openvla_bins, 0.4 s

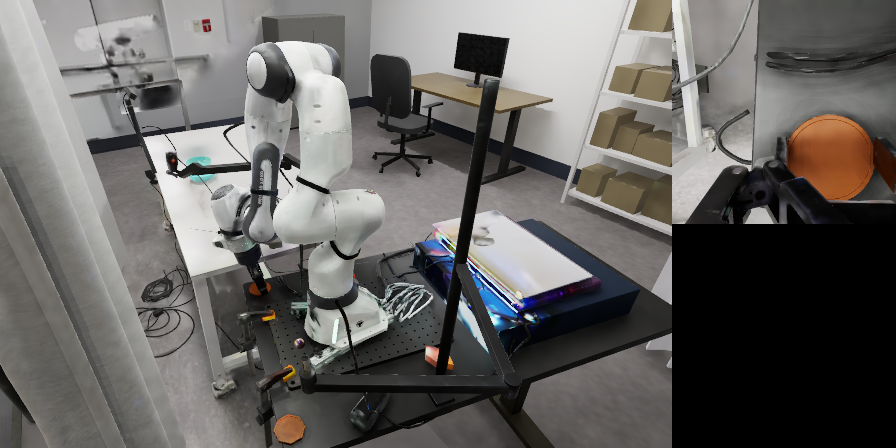R -230 192 1269, 21 81 56, 39 45 -80, 65. Camera 836, 0 -86 -51

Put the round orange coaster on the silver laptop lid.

121 114 121 129 137 135 75
